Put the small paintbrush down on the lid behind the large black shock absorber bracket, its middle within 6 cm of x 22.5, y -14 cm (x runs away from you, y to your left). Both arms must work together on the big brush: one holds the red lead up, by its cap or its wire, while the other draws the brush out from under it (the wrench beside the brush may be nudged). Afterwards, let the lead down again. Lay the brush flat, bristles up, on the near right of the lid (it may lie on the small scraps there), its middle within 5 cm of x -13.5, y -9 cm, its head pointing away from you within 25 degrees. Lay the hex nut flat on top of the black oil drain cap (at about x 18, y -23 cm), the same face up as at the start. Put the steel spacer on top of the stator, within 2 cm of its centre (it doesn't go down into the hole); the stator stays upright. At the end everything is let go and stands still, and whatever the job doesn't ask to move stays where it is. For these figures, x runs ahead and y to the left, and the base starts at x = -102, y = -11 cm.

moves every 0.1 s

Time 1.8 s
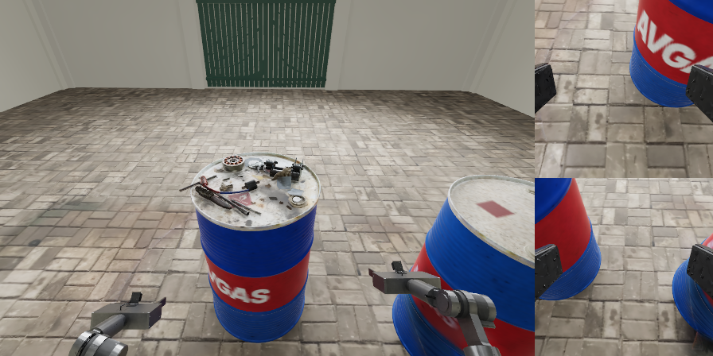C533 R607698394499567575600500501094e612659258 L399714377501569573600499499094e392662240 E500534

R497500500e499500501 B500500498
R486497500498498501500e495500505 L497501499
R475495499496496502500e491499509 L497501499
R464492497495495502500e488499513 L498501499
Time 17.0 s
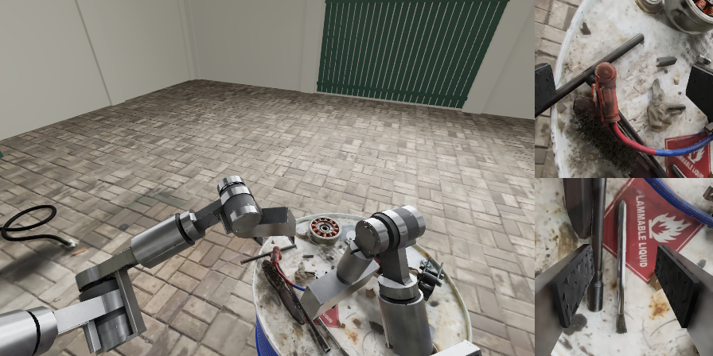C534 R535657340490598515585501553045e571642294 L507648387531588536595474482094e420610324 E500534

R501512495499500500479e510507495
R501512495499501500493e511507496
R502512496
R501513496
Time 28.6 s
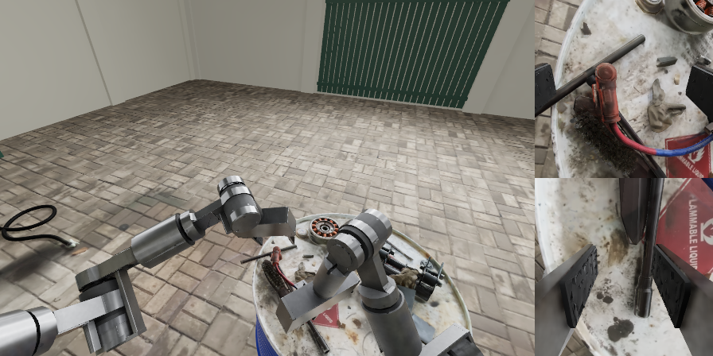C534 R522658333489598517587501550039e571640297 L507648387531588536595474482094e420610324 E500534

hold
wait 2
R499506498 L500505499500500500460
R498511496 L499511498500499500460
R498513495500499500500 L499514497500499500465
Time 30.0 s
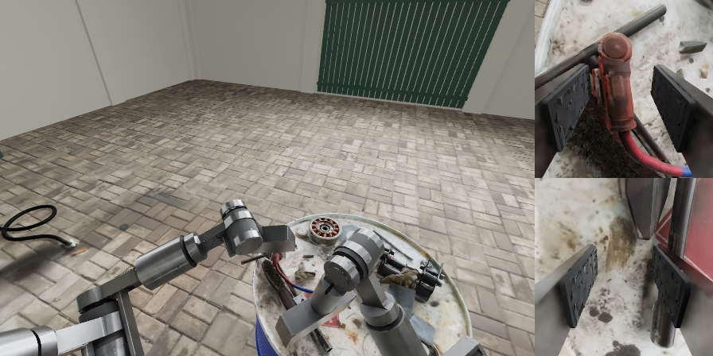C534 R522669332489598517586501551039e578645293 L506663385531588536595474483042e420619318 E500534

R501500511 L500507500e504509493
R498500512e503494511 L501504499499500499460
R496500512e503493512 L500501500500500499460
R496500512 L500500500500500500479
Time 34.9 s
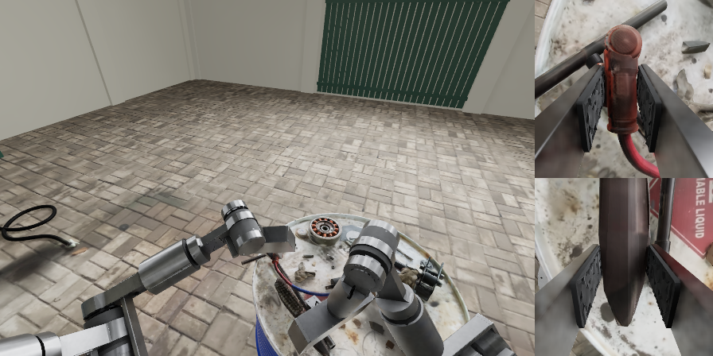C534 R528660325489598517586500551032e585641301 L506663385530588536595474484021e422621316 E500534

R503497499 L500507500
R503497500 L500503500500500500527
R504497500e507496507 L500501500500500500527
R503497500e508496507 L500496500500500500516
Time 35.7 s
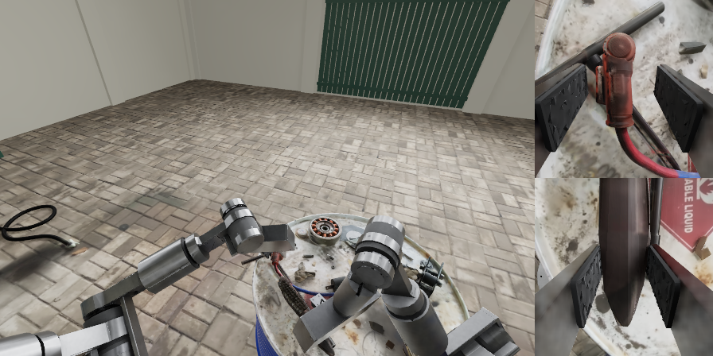C534 R530658325489598517586500551032e587639304 L506661385530588536595474484047e422621316 E500534

R502498500e507496506 L500493500
R502498500e508495507 L500494500
R502499501 L501494500
R501499500 L500495500
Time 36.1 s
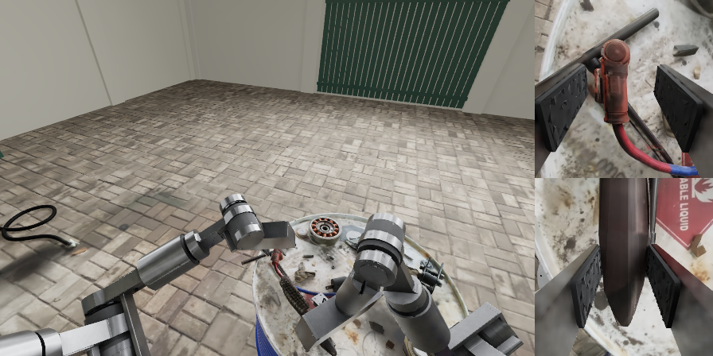C534 R531657325489598517586500551032e589638306 L506658385530588536595474484047e422619317 E500534

R501499500 L500496500
R501499500 L500496500
R501499500e507497505 L500496500e497495505
R501500500e508496506 L500496500e497495505
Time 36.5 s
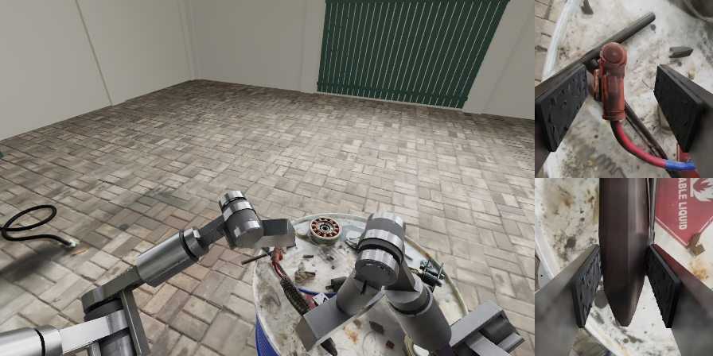C534 R532657325489598517586501551032e589637307 L506656385530588536595474484047e422618318 E500534

R502500500 L500498501
L500498500
R501499500 L500497500
L500497500
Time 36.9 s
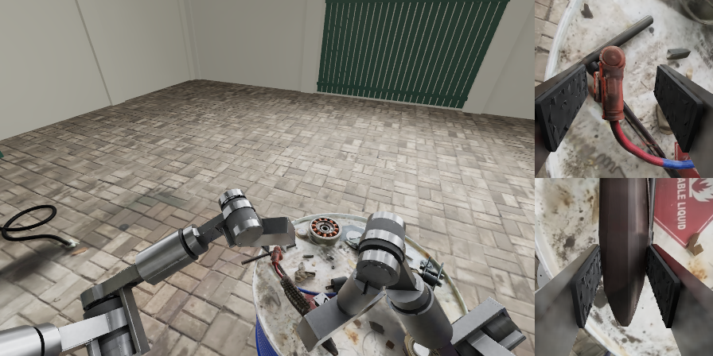C534 R532657325489598517586500551032e590637308 L506655385530588536595474484047e422617318 E500534

L500497500
R501499500 L500497500
Re506496505 L501497500
Re507496506 L500497500
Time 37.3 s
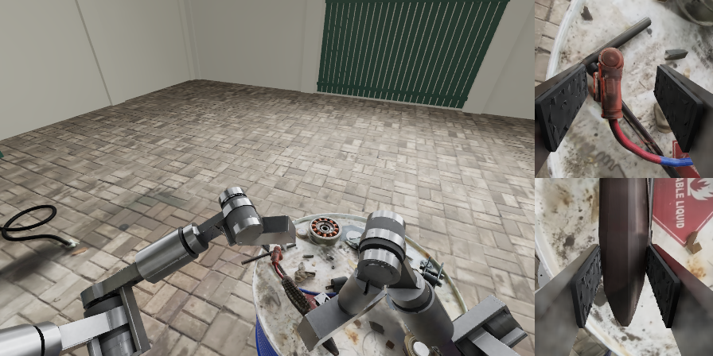C534 R532656325489598517586501551032e591636309 L506654385530588536595474484047e422616319 E500534

R501499501 L500497500
L500498500
hold
hold
hold
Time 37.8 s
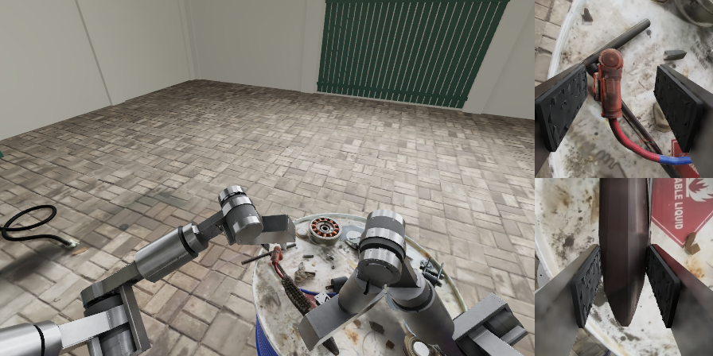C534 R532656325489598517586500551032e592635309 L506653385530588536595474484047e422616319 E500534

hold
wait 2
Re501501499
R498499502501502501490e498503497
R496498506503504502490e494505494
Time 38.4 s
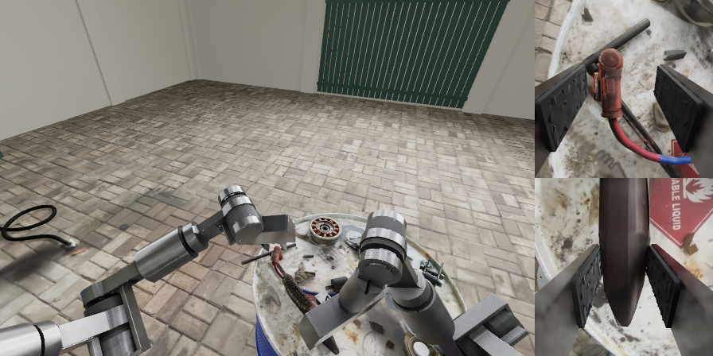C534 R532656326489598518587500549032e591636309 L506653385530588536595474484047e422616319 E500534

R494497508504506503490e490507492
R492496509504508503490e486507490
R492495510504509503490e482508487
R494494511504511504490e480509484
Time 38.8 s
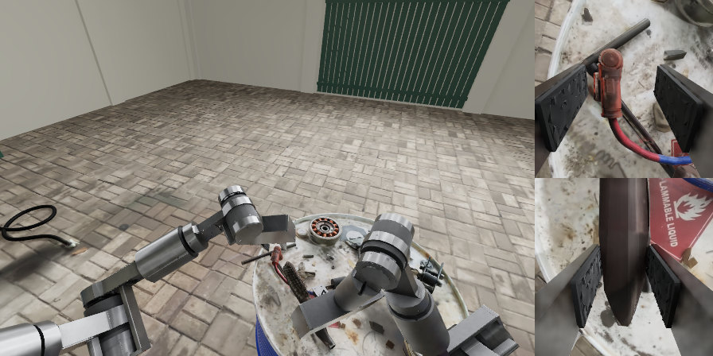C534 R529654330487596526592502538032e585639304 L506653385530588536595474484047e422616319 E500534

R496494512505514504490e479510482
R499494511504515504490e477509481
R502495509503516503490e476509479
R506496506501517503490e475508478
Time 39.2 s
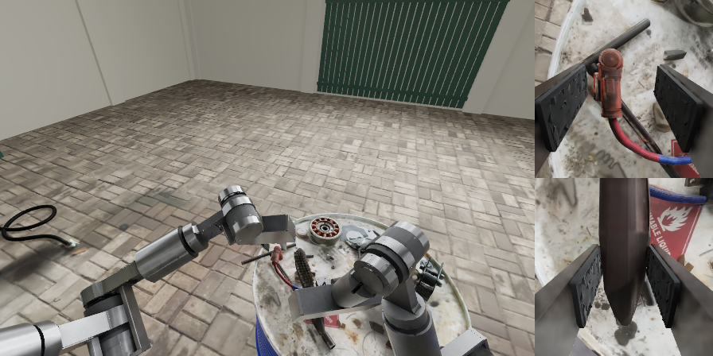C534 R529651335489593535599505516032e575642295 L506653385530588536595474484047e422616319 E500534

R509498504500519503490e474507476
R513500501499520503490e475507476
R516502497498520502490e475505475
R518504493497519501490e475504475
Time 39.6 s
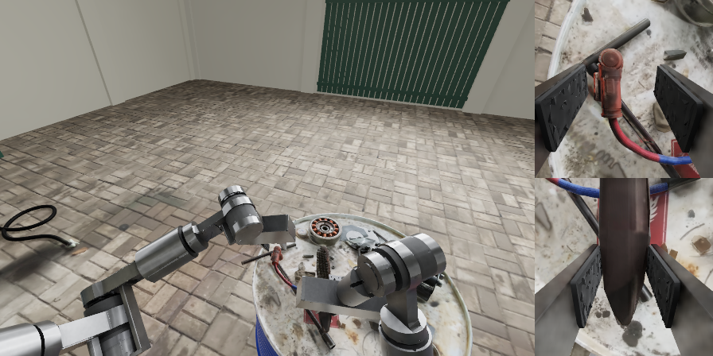C534 R536651335497593535599508486032e565645285 L506653385530588536595474484047e422616319 E500534

R520506489496519501490e477502476
R521507485495519500490e478501477
R520508483494518500490e479500479
R518509482493516500490e481499480
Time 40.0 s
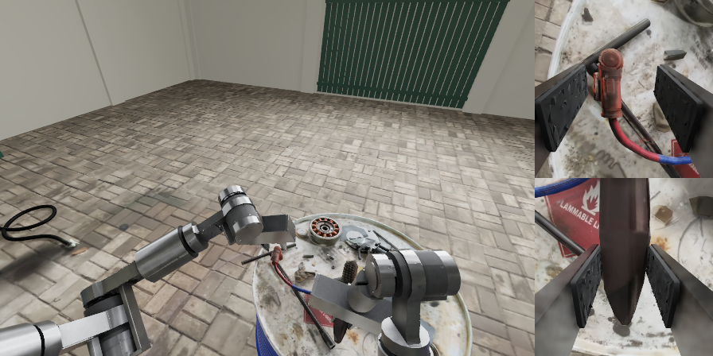C534 R544654330506596528591506460031e556645276 L506653385530588536595474484047e422616319 E500534

R517509481493514499490e484498483
R514507482494512499490e487499485
R511506484495509500490e489499488
R508505487496506500490e492499491
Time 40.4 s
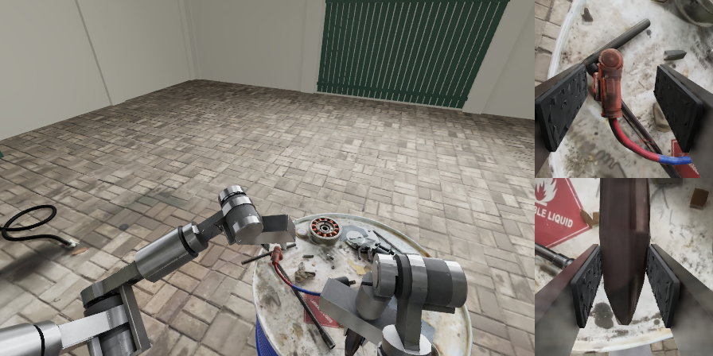C534 R550657323511598519584501445031e551645270 L506653385530588536595474484047e422616319 E500534

R505503493498504499490e496499495
R502501497e498500498
hold
hold
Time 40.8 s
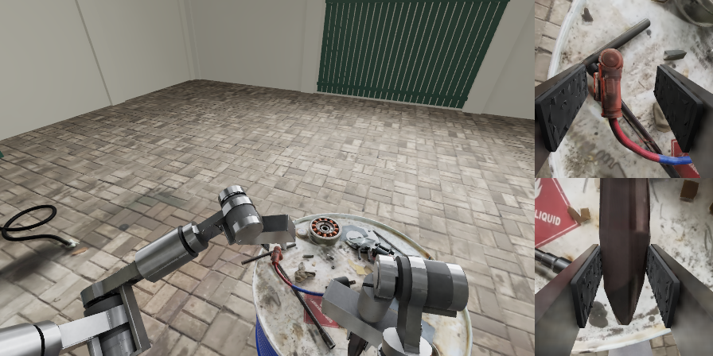C534 R551657321512598517582500443031e550645269 L506653385530588536595474484047e422616319 E500534

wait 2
R499506500
R499511501
R500513500
R500513500e515509498
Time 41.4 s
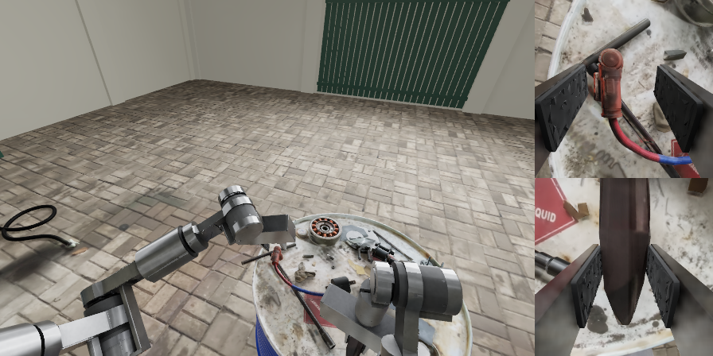C534 R551661321512598517582500443031e551646265 L506653385530588536595474484047e422616319 E500534

R500513500e518510501
R501514501
R500513500
R500513500
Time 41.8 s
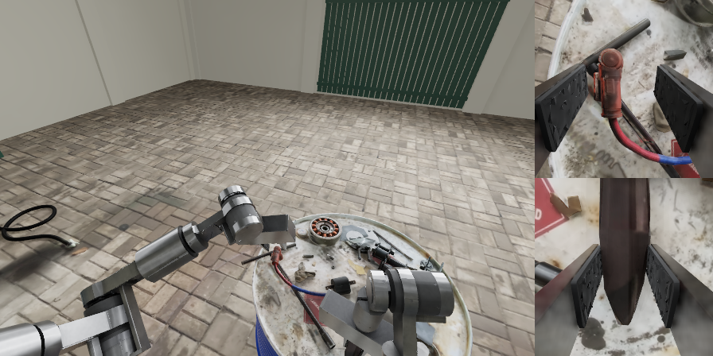C534 R551667322512598517582500443031e556649264 L506653385530588536595474484047e422616319 E500534

R500510500e515507501
R500507500e517507506
R501503501500499500516
R500501500500500500516
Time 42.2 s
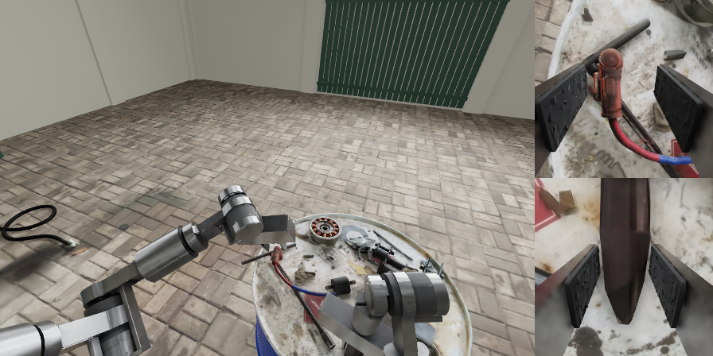C534 R551669322512598517582500443042e560651264 L506653385530588536595474484047e422616319 E500534

R500500500500500500511
hold
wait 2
R500495500
R500490500
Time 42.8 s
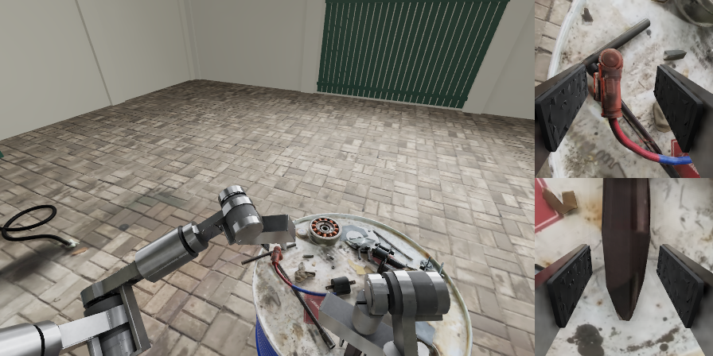C534 R551668322512598517582500443048e560651266 L506653385530588536595474484047e422616319 E500534

R500488501
R500488501
R500489504500499500487e505496518
R499490506500498500487e507496519
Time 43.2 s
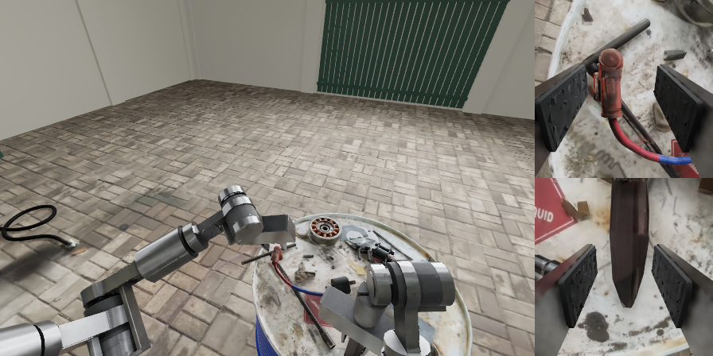C534 R550663323511598517583500444038e560649271 L506653385530588536595474484047e422616319 E500534

R500491508500497500495
R500491510500496500500
R499491510500496500500
R499492510500496501500
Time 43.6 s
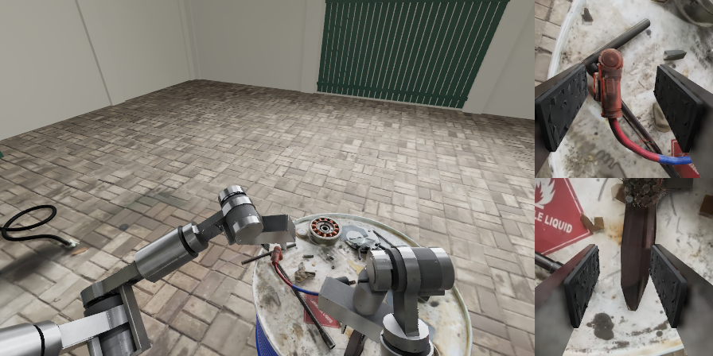C534 R550660326511598518585500448036e561647277 L506653385530588536595474484047e422616319 E500534

R499492511500496501500
R499492510500497500500
R500495506
R500499502
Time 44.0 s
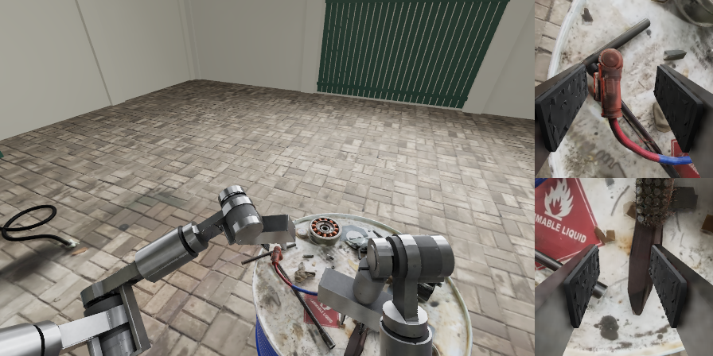C534 R550656330509598518588501452036e561645282 L506653385530588536595474484047e422616319 E500534

hold
hold
R501500504e501499502
R502500518501500499500e501496509
R503500535501501498500e501491517
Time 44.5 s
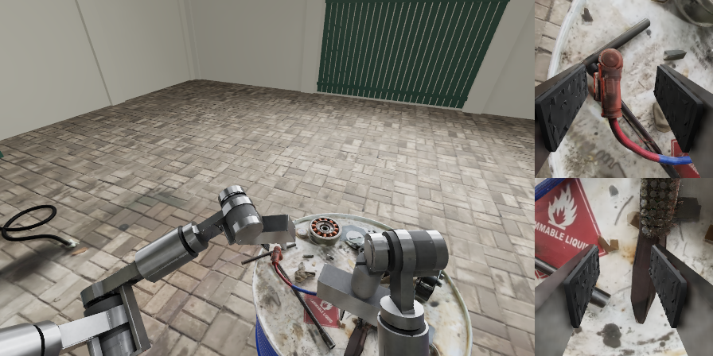C534 R550657335510598518588500452036e561643284 L506653385530588536595474484047e422616319 E500534

R504499549501502498500e501486525
R505499559501503498500e501482530
R505499565502503498500e501478532
R504499567502502498500e502476533
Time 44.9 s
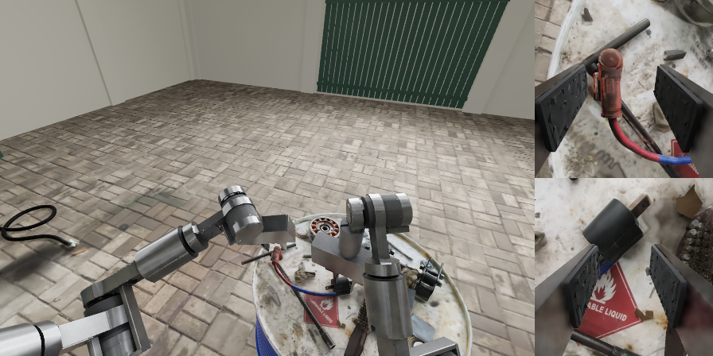C534 R551657357514597519586498449036e561637295 L506653385530588536595474484047e422616319 E500534

R503500564501502499500e502474532
R502499559e502473530
R500499552502501501500e502475526
R499499542e502479521
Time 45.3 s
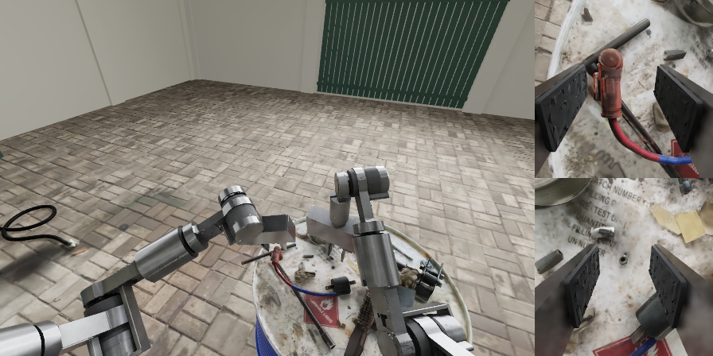C534 R552657382515597521585499447036e562626307 L506653385530588536595474484047e422616319 E500534

R499499529e501483515
R499500517e501490509
R499499507e501496504
hold
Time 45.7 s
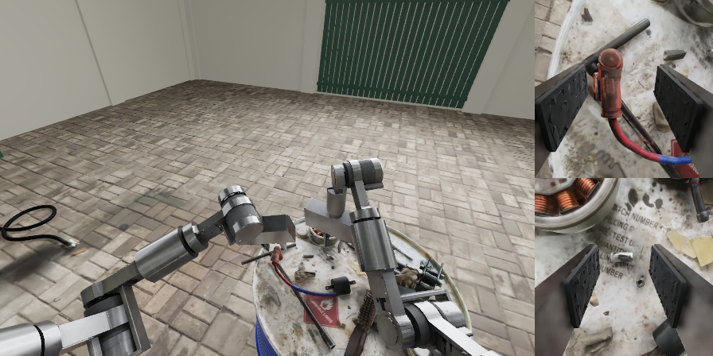C534 R551657390514597521585499447036e562621312 L506653385530588536595474484047e422616319 E500534

hold
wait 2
R500505501500500501500
R500511501
R500512500500499500500
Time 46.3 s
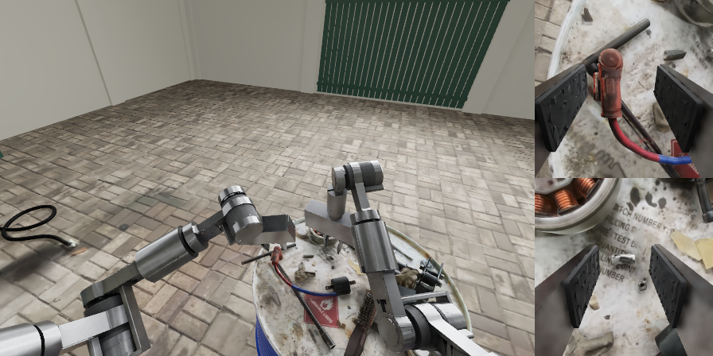C534 R551659391513597522585500447036e563622311 L506653385530588536595474484047e422616319 E500534

R500512500500498500500e510508498
R500513501e512508499
R501513501500499501500
R500512500
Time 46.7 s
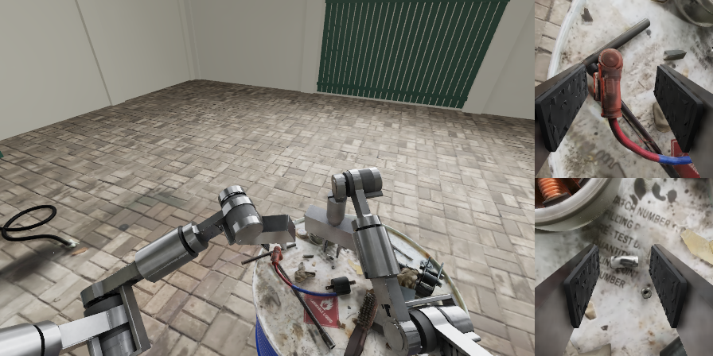C534 R551665391512597522586501448036e566624311 L506653385530588536595474484047e422616319 E500534

R500512500
R500512500
R500511500e509506499
R500508500e510505501
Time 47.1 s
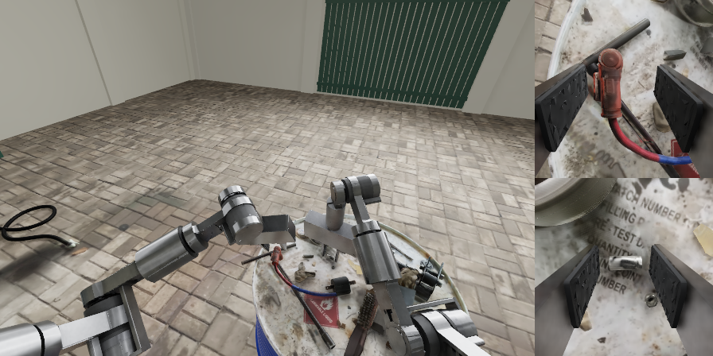C534 R551669391512597522586501448036e567626310 L506653385530588536595474484047e422616319 E500534

R502506500
R501503500500500499465
R500502500500500500465
R499501500500500500479
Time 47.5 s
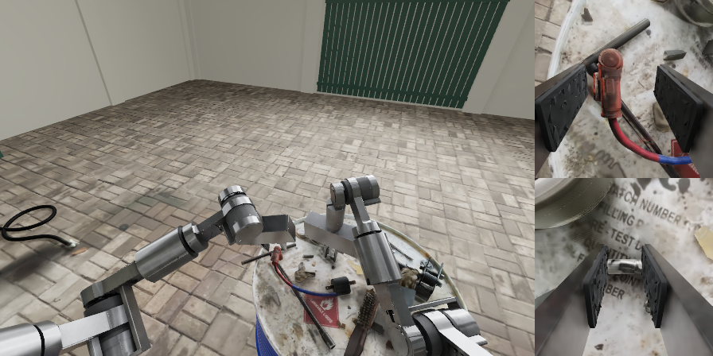C534 R551670391512597522586501448023e569627310 L506653385530588536595474484047e422616319 E500534

R500501499500500500479
R500500500500500500479
R500495500
R500489500
R500486500502493500490
R500486501504485500490
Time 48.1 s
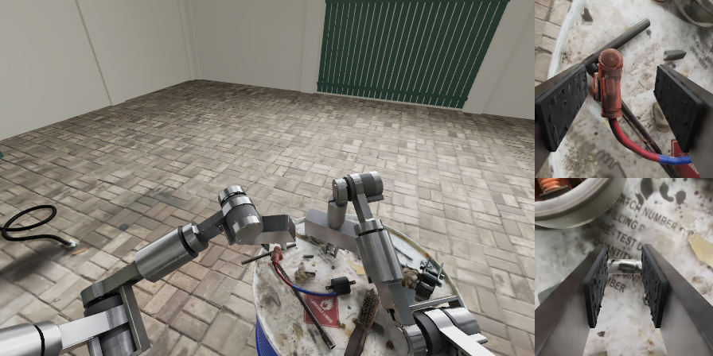C534 R551665392510596525590502455023e570627311 L506653385530588536595474484047e422616319 E500534

R500488500504483499490e518508500
R500488499503483499490e518507501
R500486500503483499490
R501487501504483499490
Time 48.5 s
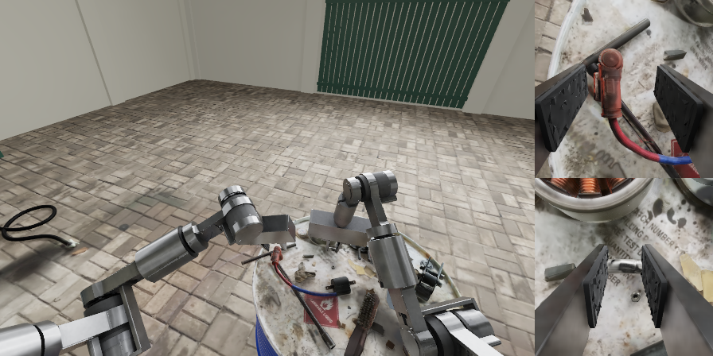C534 R551660392504595532598502481023e576629311 L506653385530588536595474484047e422616319 E500534

R500487501504483500490
R500487500503483500490
R501493500502491500490
hold
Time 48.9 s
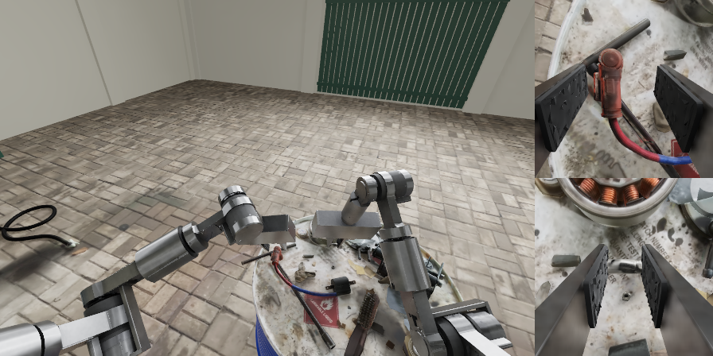C534 R551656392498593536600503499023e580631311 L506653385530588536595474484047e422616319 E500534

hold
hold
hold
R501498507501499500490e497497502
R502492525502496500490e487490506
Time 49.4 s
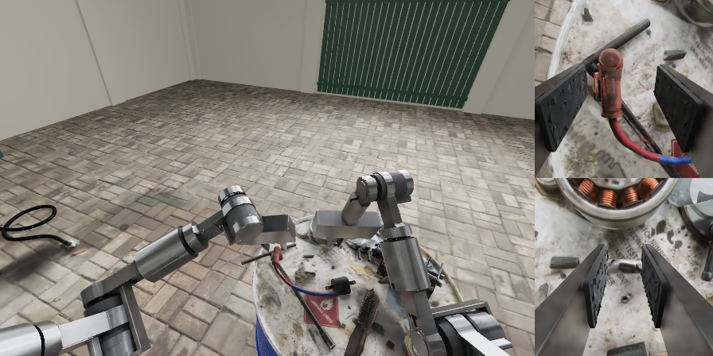C534 R552656392498593536600503500023e580631311 L506653385530588536595474484047e422616319 E500534

R504489542503493501490e477480510
R501490547503490500490e472475511
R497496541503488499490e473474510
R493502530502488498490e477478507
